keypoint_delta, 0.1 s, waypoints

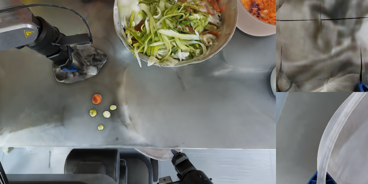R 122 792 -80, -29 84 47, -38 -55 75, 3. L -259 678 263, 19 98 2, 27 -3 -96, 67. Camera 706, -2 98 20, 100 2 0

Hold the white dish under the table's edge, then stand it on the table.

R426501509472496481470502471 L501500501498500503501499494
